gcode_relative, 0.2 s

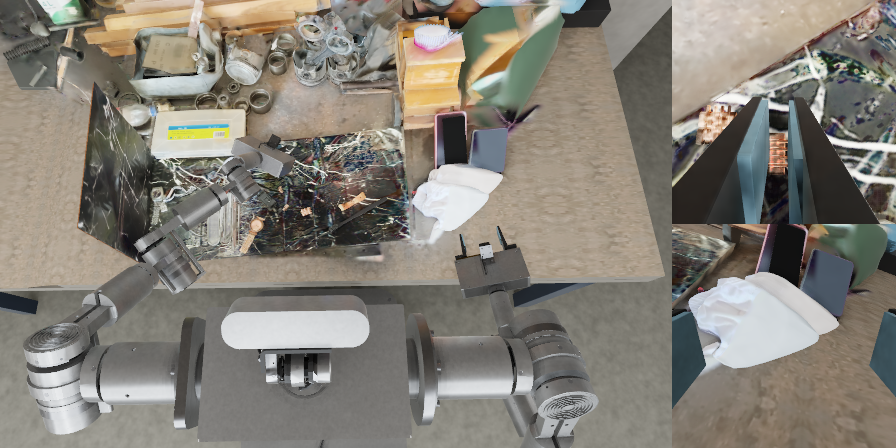R 312 -409 137, 93 1 -37, 13 -95 29, 82. L 625 115 22, 56 -31 -77, -50 -87 -1, 8. Camera -8 -44 1207, 32 0 -95, -2 -100 0

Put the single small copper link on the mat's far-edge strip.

T2 G91 G1 X0.2 Y0.3 Z-2.6 A0.0 B0.0 C0.0 S3.3
